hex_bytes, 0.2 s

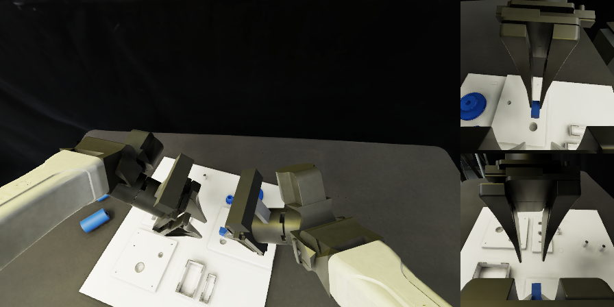R -12 472 170, -82 51 25, 28 -1 96, 10. L -78 471 183, 80 57 -19, -21 -2 -98, 31. Camera 569, -2 78 63, 100 3 0

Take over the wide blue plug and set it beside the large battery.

80680280180A7F47F8FFF80F8018187EF7F381A94F
